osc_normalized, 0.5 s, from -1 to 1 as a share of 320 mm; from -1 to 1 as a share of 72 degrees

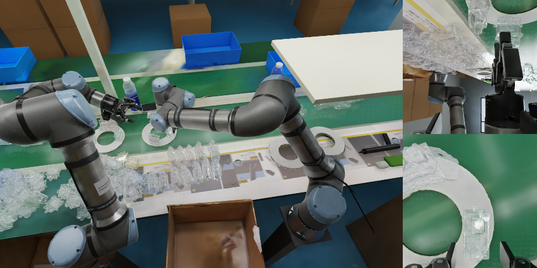R 558 100 65, 0 -1 -100, -39 -92 1, 52. L 550 232 207, -36 -87 -34, 93 -37 -3, 87. Camera -221 47 960, 63 -10 -77, -16 -99 0

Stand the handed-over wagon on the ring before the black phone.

[-0.001, 0.001, 0.078, 0.000, 0.000, 0.000, -0.18, 0.000, 0.000, 0.000, 0.000, 0.000, 0.000, -1.00]
